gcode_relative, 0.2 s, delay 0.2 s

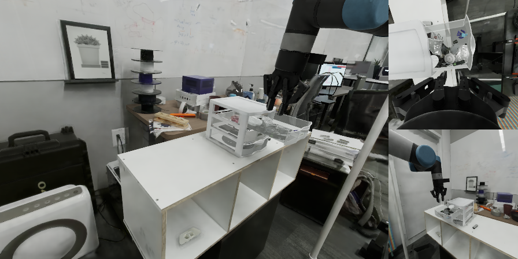R 540 -2 515, 7 -2 -100, -99 10 -7, 32. Camera 266 533 653, 71 -59 -39, -61 -79 8

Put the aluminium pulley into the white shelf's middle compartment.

G91 G1 X0.4 Y-2.1 Z1.8 A0.0 B0.1 C-0.2 S31.4
